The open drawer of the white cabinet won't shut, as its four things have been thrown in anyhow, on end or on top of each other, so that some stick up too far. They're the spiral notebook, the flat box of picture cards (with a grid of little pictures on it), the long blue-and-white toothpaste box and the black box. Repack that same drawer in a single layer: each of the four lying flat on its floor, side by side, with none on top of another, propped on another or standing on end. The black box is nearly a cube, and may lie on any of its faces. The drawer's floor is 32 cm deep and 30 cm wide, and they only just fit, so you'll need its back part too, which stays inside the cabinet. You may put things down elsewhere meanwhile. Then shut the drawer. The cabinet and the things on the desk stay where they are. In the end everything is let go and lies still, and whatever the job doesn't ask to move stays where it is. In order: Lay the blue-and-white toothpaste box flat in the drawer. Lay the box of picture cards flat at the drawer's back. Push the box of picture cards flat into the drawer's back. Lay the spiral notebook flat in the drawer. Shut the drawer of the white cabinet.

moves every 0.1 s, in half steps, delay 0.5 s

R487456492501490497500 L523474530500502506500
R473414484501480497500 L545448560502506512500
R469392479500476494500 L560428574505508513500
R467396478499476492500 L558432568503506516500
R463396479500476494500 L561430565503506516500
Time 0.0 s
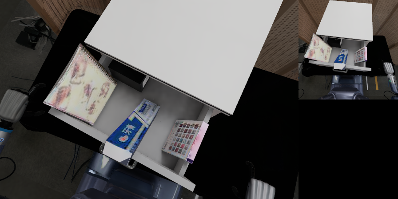C577 R585701227470583548540465585096e582622151 L397695296546582534517454587095e354627233

R461398480500476494500 L563428563503506516500
R458398483499478490500 L563426558503506516500
R454400484499478490500 L564426556503506516500
R451400488497478492500 L564424556503504516500
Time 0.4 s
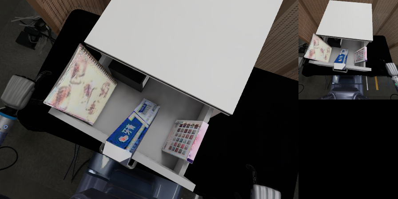C577 R580687225466583545529464589096e580609152 L405687306541585534523455586095e357619238

R450402490497478492500 L566422553503504514500
R444402497497480491500 L564418549503504514500
R441406500495480491500 L562416548503504516500
R435410508494478489500 L560412544503504514500
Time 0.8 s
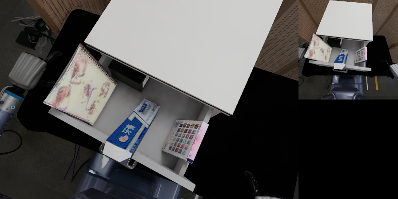C577 R572666221462584539512463592096e570588155 L417672318532588534532456584095e365604243

R431412514494476489500 L562412542503504514500
R426420524492476490500 L563410533503506514500
R424426531492476488500 L566410525502508512500
R432442535492478488500 L559422515502508512492
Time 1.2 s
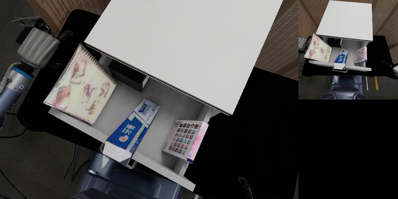C577 R561646219460586531497465593096e552572162 L430657329523591536539458582095e374591243

R441458536492480490500 L553434507500508511492
R445464537493482492500e440506494 L546444503499508509500
R468478522496488495500e465504485 L530464500499506504500
R469482526496486495500 L530468494500508506494
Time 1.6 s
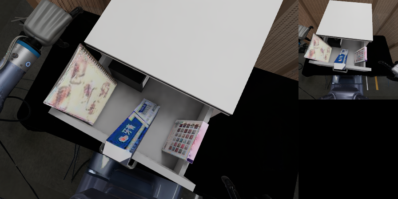C577 R545626223460590519480471594096e527564170 L443637339513592538547461579095e382583240

R458480538492484496500 L535458492500510511494
R447474547492480494500 L547440490501514510500
R468486530494488496500 L531464491499508504500
R469492532494484496495 L531474485500510506491
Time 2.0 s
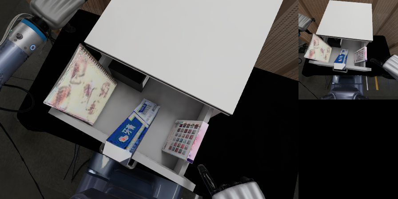C577 R534618229462592509468477592096e513564172 L452625341508592539554464576089e386580239

R460490544491480499495 L539470478500516511491
R450486552491476499500 L548454474502520512500
R471492532496486499500 L530474483501512508500
R470502534496484499500 L525484481500510506493
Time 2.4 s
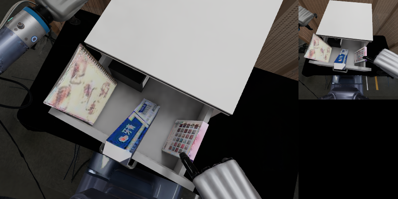C577 R525613236463593501457482588096e509565173 L460615339505592539562467571082e389578238

R461510546494480500500 L528484477501514508493
R451512553491476499500 L537474472501518510500
R470508534494486500500 L523484481499510504500
R472518533496488499500 L516492486499508504500
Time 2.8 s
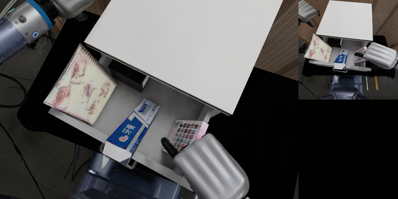C577 R518611244465593491446488583094e510565176 L467608336503592539571470564073e391577238

R464528541494484500500 L515492484500510506500
R457532545492480501500 L520488480500510506500
R471520532494488500500 L514494486499506504500
R476518523496490499500 L510496492501506502494
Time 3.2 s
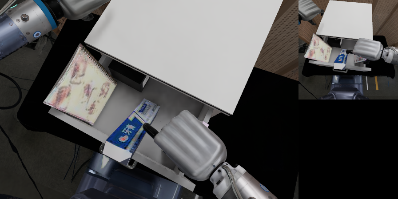C577 R510613252467592482435491576094e513565183 L473604331501592540577474558066e392577239

R476518523497488499500 L505498496501504502494
R478520521496488501500 L504498494
R482516515496492501500 L505500496
R485514512496494501500 L503500497501502502500
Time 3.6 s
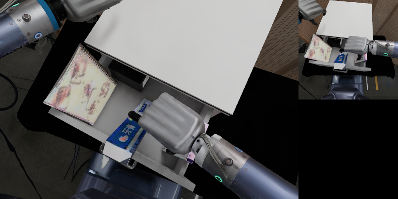C577 R503617260469592475427494569094e515567192 L476602328500592540582477553066e393577240

R486510509498494501500
R490508508 L503500497
R490506508498496501500
R492508507498496501500 L502500499
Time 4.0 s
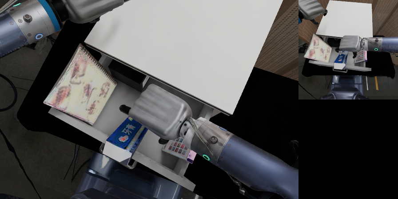C577 R499621264471591470423496563094e515570198 L477601327501592540583477551060e393577240

R492508507498494501500 L502500499500502500500
R491506505
R495504504
hold
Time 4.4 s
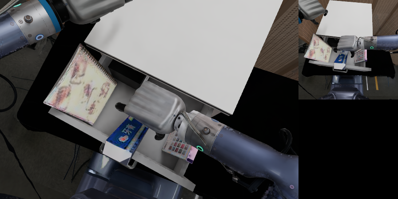C577 R496622266472590468421496561094e515571201 L477601327500592540584478550060e394577240

hold
hold
hold
hold
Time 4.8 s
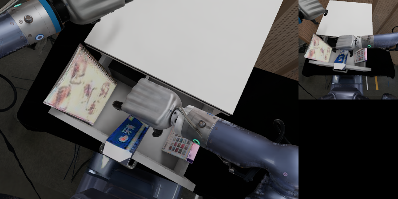C577 R495624267472590467419497559094e515573204 L478601326500591540584478550060e394577240

hold
R494510494494490494500
R489518487487482488500
R488524483484478485492
R488526485485478486492
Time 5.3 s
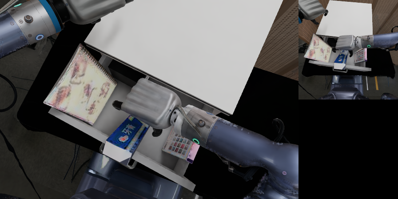C577 R495624268472590467419497559094e515573204 L478601326501592540584478549060e394577240

R495516491490486491460
R501506496497494497460
R502500499502500499474
R499500498500500500488
R500498500500500500488
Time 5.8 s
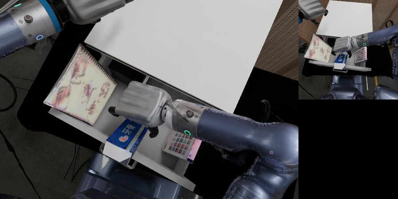C577 R493627265484588456413508549087e515576209 L478601326501592540584478549060e394577240

R500500500500500500488
R508472497513508502490
R516444497525514504490
R512454498518510504490
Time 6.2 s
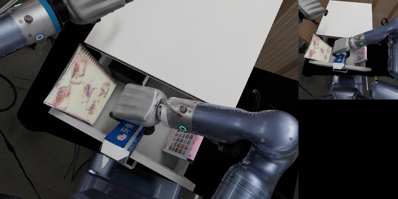C577 R492629265488588453411512545051e516578211 L478601326501592540584478549060e394577240

R506486500504504501490
hold
hold
hold
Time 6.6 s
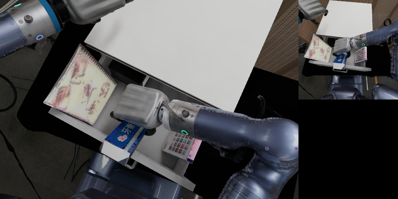C577 R494625264486590459413508548051e515576208 L478601326501592540584478549060e394577240

hold
R510476486509502497490
R517450471517502494490
R516434462521502495490
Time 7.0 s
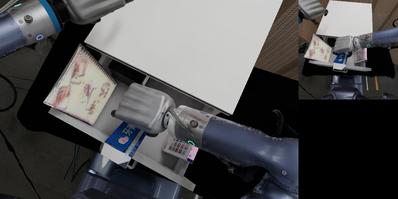C577 R495622264484592464414505551051e515573203 L478601326501592540584478549060e394577240

R510462475514500497490
R517464477514502497490 L511502477499512504500
R532456472517504494490 L520504455501522508500
R537442466521504493490 L527508444501526508500
R544452469521504493490 L523508445501524508500
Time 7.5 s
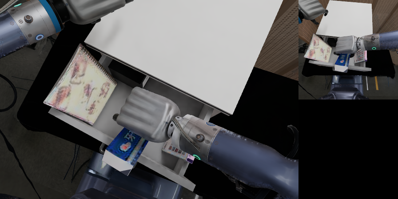C577 R497617262486594469415504552051e514570199 L478601326501592540584478549060e394577240

R553460475521506495490 L523506445500524506500
R560464477520508495490 L523504445500524506500
R535478485511504496490 L513504466499514504500
R538486482511504496490 L511506466499516504494
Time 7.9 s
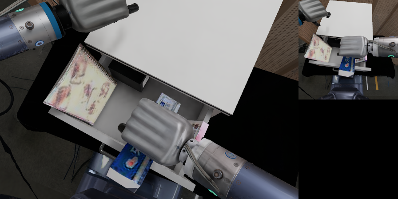C577 R502607255490598482416501554051e515566187 L480602321501591541589481540060e393578241

R553488477517506494490 L516508456502522506494
R566488470518508498490 L522510443500526506500
R538492480510504499490 L513506466499514504500
R538502480506504500490 L511508466499514504500
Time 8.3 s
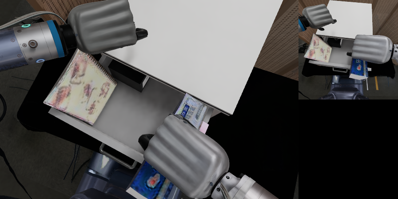C577 R512599251494600496418497558051e518564178 L485603310503591542596485525060e391578241

R549508472508506499490 L514510455502522506500
R564512465508508499490 L519514440500528506500
R537506478506504500490 L511508464499516504500
R538512480504504501490 L509508467501514504500
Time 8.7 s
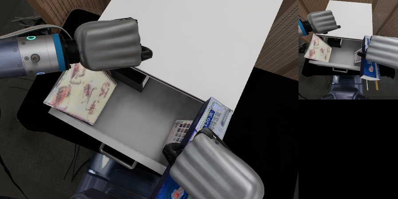C577 R523597247497600507421494560051e521564172 L488604302506591542599489511054e391579242

R549518476506504500490 L512510455504520505500
R562524472505508502490e539504478 L516516439502526506500
R536514481e528504477 L511510464499516503500
R537516485505502502490 L509512465499516504500
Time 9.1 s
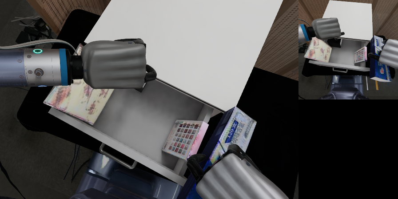C577 R533599242500599512423492563051e524564169 L491606293508590542600493497054e391580243

R551522482508502499490 L510514456502522506500
R558528479507506502490 L514514444502524506500
R535518485505504502490 L510508462501516502500
R528516490503504503490 L508508469501514502500
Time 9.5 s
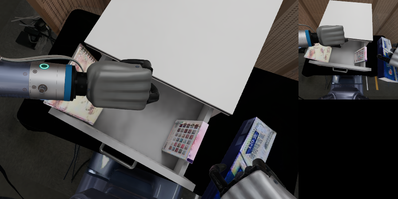C577 R543602237500599516425490566051e529564167 L493608285511590542598496483053e391580244

R528516490504502501490 L507510472501512504500
R530516489 L507508472501512504500
R523512492503502501490 L506504476501510502500
R518510496 L505504483501508502500
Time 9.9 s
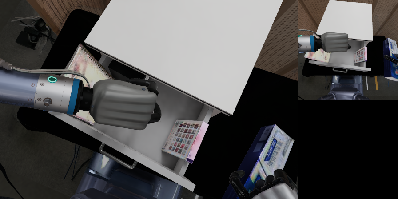C577 R552606234501598521427487567051e535565165 L495610277514590541596499471053e392581246

R513508495 L504504486501508502500
R511506496502500499490 L504504488501506502500
R511506496 L503504490501504502500
R509506497503500501490 L503502490503504501500
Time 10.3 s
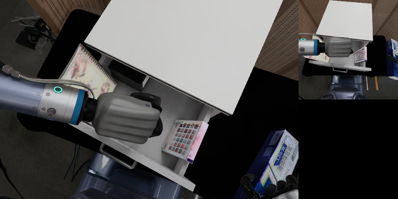C577 R558609232501597523428485568051e539566164 L497612271516590541592501462053e393582247

R511506496 L502502489503506501500
R509504497 L502502489
R504502499 L501502496
hold
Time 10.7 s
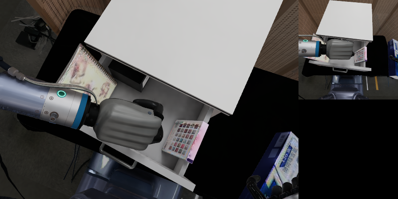C577 R561611231501597524429484568051e542567164 L498612268517590540591501458053e394582248

hold
hold
L528502488
L555504476503500503500
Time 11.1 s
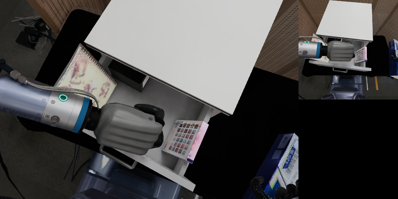C577 R563612231501597525429483568051e544568163 L498613267518590540589502455053e395582249

L569506467504500505500
L568502471504500505500
L569500473
L563502475503500503500
L562510472504500505500
L564514471506502506500
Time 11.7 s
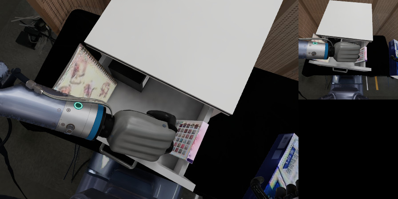C577 R563612231501597525429483568051e544568163 L503613264517590540589503455053e398582249

L548514479506502506500
L532522489505500509500
L525534493506498511500
L511538496508500516494
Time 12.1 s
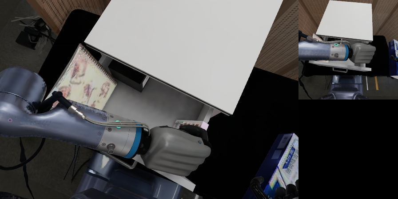C577 R563612231501597525429483568051e544568163 L518614257514590541589507456053e412580251

L499532504511500519494
L494530508511500519494
L494530506509500518500
L496520506507500513500
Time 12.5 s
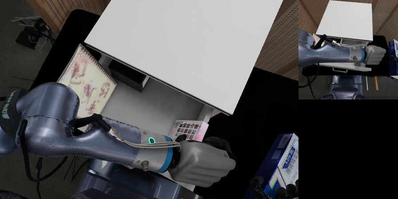C577 R563612231501597525429483568051e544568163 L526616254510589544589512456053e421580250

L497508503504500505460
L498502501501500502460
L502500499500500500489
L501500497500500500489
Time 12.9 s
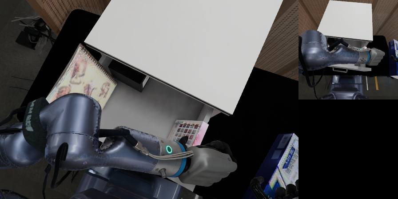C577 R563612231501597525429483568051e544568163 L527624254498587550586527457045e429580247

L502500499500500500489
L491484505498500494490
L482470509494500489490
L486474509495500491490
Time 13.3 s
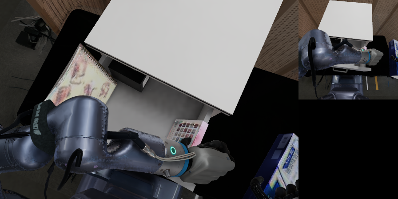C577 R563612231501597525429483568051e544568163 L527626255495585552585531458017e431580246

L496490506
hold
hold
hold
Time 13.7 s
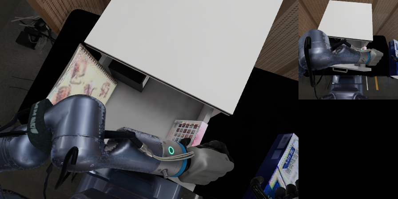C577 R563612231501597525429483568051e544568163 L526624255497586551585529457017e430580247

hold
L484492508509514501490
L469486515516528503490
L461488520517530505490
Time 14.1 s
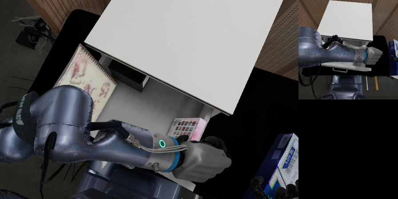C577 R563612231501597525429483568051e544568163 L524622256499587550586526457017e427580248

L461494520517532505490
L458498519516532503490
L459500521516532503490
L462502524517532505490
L468506524517532505490
L479514524519530506490
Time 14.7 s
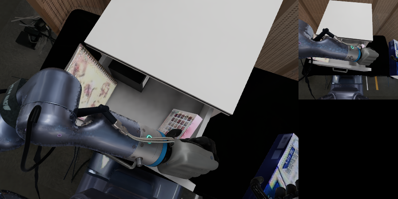C577 R563612231501597525429483568051e544568163 L519620259508580559576533444017e426581250

L490518525523528505490
L499520522525528504490
L501520521525526504490
L504522522525526506490
